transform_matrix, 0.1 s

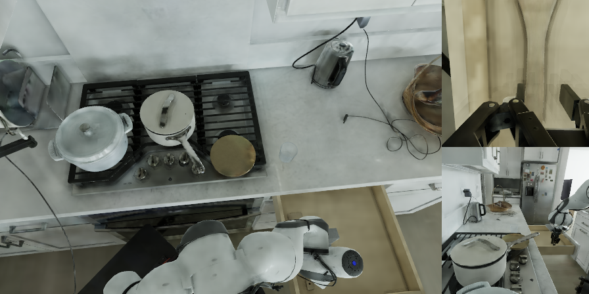R 505 -324 -141, 7 15 -99, 70 -71 -6, 43. Camera 195 -135 1050, 35 29 -89, 64 -77 0
matrix: 0.713 0.698 0.066 0.505 0.685 -0.713 0.149 -0.324 0.151 -0.061 -0.987 -0.141; gripper: 0.043

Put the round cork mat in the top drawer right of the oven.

matrix: 0.789 0.611 0.055 0.499 0.580 -0.772 0.259 -0.307 0.201 -0.172 -0.964 -0.077
